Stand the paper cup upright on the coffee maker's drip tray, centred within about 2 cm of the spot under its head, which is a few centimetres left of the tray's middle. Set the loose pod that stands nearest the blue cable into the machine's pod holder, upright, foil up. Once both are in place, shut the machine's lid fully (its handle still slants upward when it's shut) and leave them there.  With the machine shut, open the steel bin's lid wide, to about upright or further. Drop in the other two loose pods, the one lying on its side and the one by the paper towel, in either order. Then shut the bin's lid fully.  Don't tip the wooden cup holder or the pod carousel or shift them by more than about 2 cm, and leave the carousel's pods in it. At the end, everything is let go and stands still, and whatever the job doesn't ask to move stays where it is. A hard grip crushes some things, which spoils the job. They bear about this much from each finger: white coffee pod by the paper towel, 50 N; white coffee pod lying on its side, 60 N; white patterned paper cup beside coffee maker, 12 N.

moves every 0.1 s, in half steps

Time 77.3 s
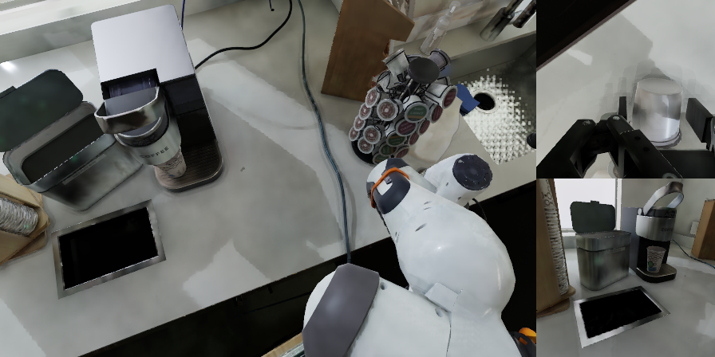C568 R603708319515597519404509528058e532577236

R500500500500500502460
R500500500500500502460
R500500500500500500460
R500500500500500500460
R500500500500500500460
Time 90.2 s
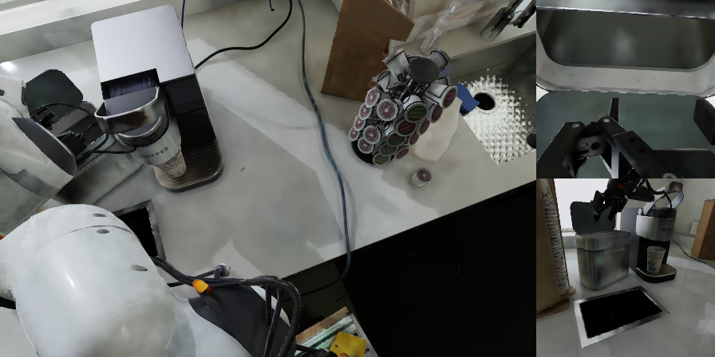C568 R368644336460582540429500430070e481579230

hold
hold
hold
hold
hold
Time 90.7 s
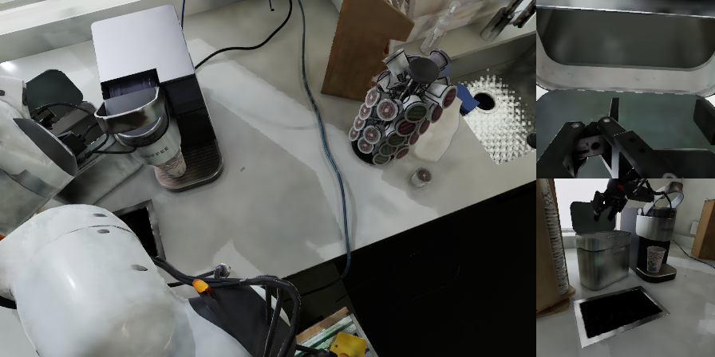C568 R368644336459582540429500430070e481579230

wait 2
R520492479
R541484459
R552480449
R567476437
R576476430
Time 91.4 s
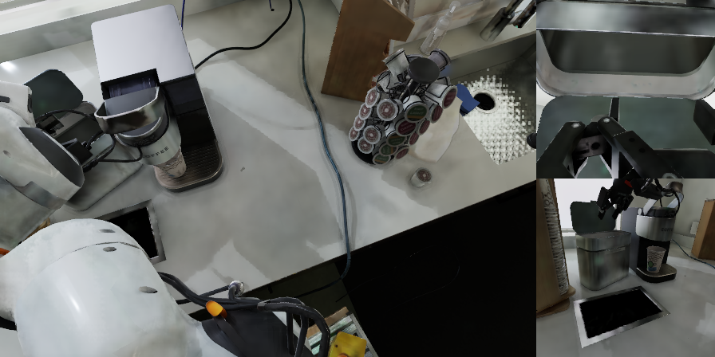C568 R374642330459582540428498430070e486574225

R580478428
R584482427
R586486427500496496500
R586488429500496496500
R586492431499496494500
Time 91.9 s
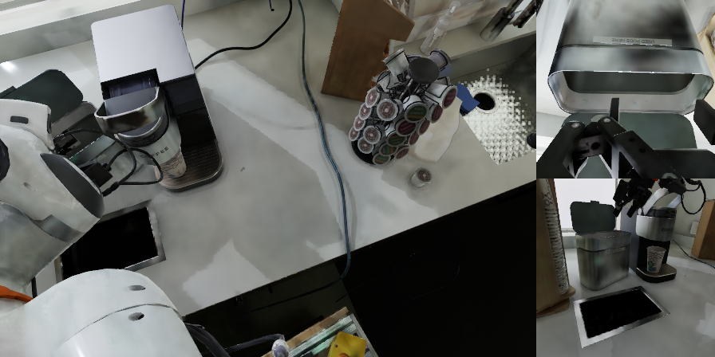C568 R388639318460583539428498431070e496567212

R586494433499498494500
R587496435499498494500
R592500442499498494500
R597504450497500494500
R597506456497502494500
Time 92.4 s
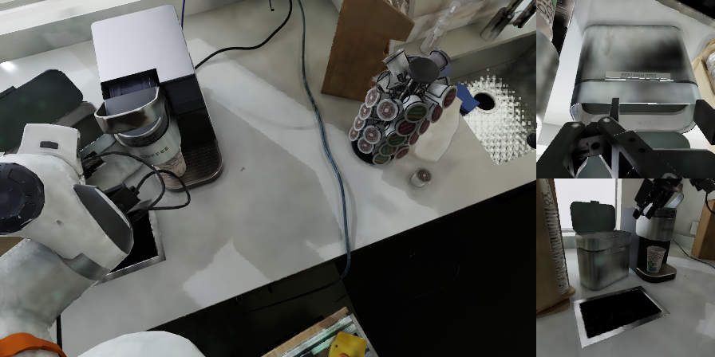C568 R401639308462584539427498432070e505564200

R601510467497504494500
R602512475495506495500
R602512481495506495500
R601514489495508495500
R600514496495508493500
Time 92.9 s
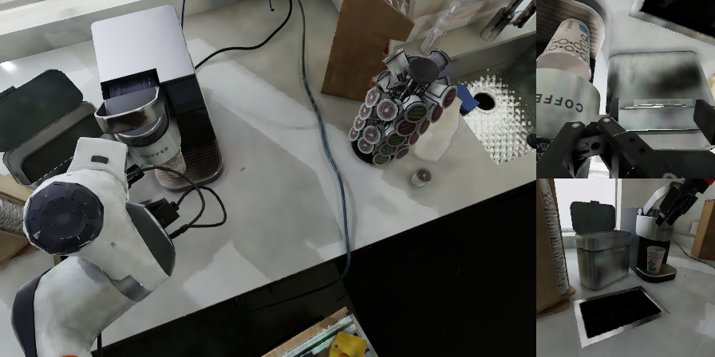C568 R419643304466585540422498437070e513563190

R599514500495510493500
R597514502495510495500
R599514502495512495500
R597512502495512495500
R597510502498512496500
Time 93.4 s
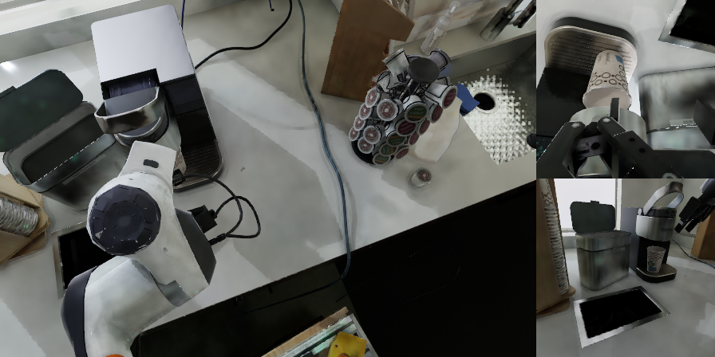C568 R439649305472587540415498447070e518564183

R599510502498512496500
R597508504500514496500
R599508504500514496500
R599508506501514496500
R597506506501516496500
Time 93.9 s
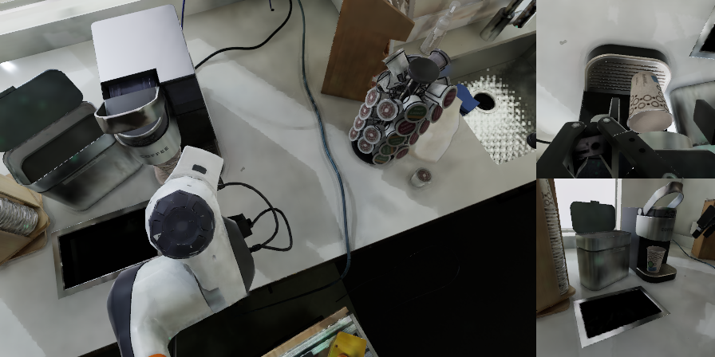C568 R457653305477588542410497457070e521566177

R598506508504516498500
R596506508504518498500
R594506510506520497500
R594506510506520497500
R594504510506522499500
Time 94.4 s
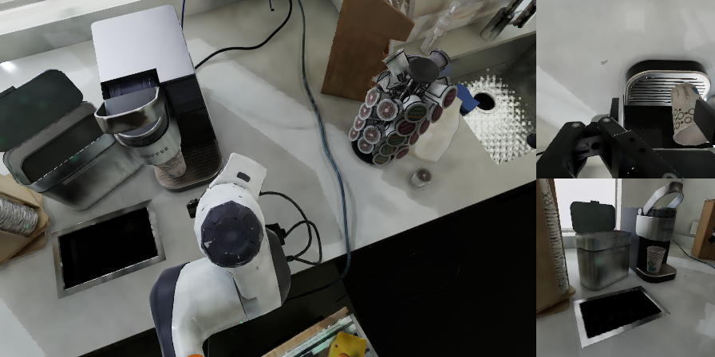C568 R475657306484588544405498469070e521567171

R594504510506522499500
R594504510506524499500
R596504510504524498500
R594506510504524498500
R594506512504524498500
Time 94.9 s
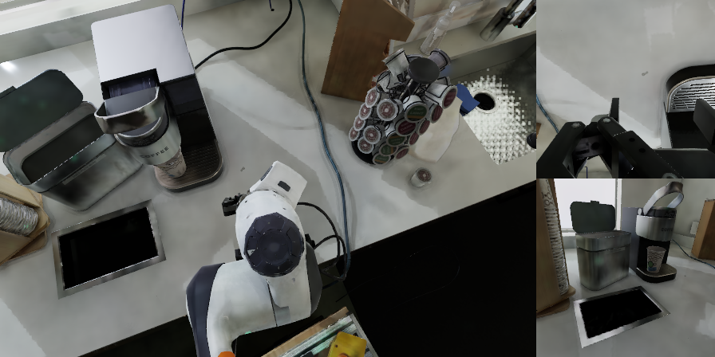C568 R493661306491588547401499484070e519568167

R594506512506524497500
R594506512506524497500
R594508512506524497500
R596508512504524498500
R596508514504524498500
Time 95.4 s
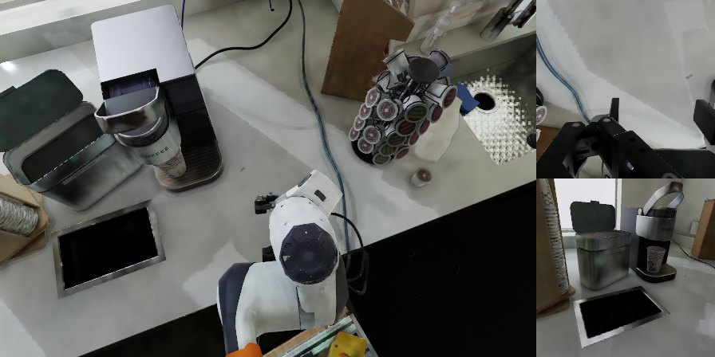C568 R511665306500587549400500500070e515569166

R596510514504524498500
R597514516504524498500
R595518518502524498500
R597520520502524498500
R599520522502524498500
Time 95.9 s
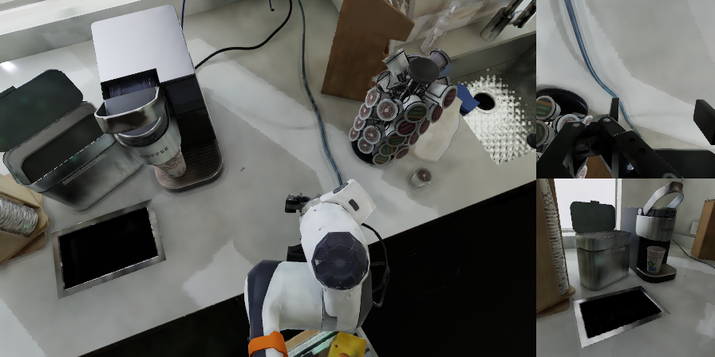C568 R528669305508586550401500516070e511568169

R599522522502524498500
R599522522502524498500
R599524522502522498500
R599524522500522496500
R602524524500522496500
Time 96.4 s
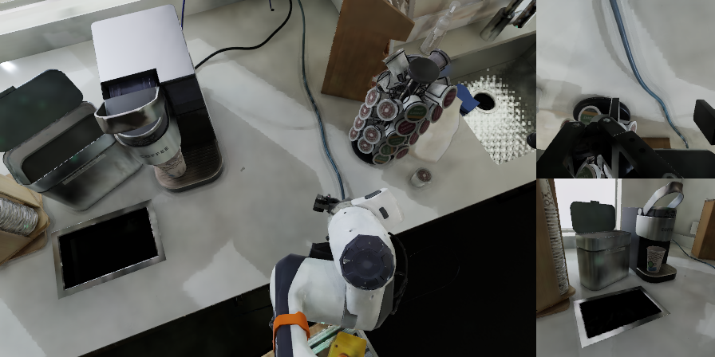C568 R544674304515586549404500529070e509566176

R604522527500522498500
R603520532500520498500
R603520538500518498500
R606522541500518496500
R608522543500518496500
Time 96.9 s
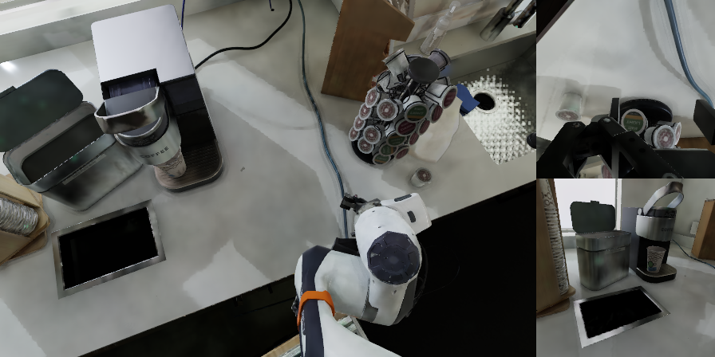C568 R562678304523585547410501543070e511564188

R609524547500516498500
R607524553500514498500
R606524557500514498500
R608524561500512498500
R609524565500512498500
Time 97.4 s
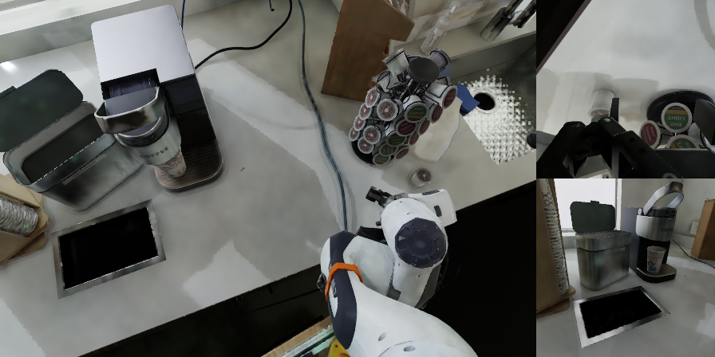C568 R577682308528585545414501551070e516564200

R607524567500510498500
R607524569500510498500
R601522568500506498500
R584518560
R574516557498500496500
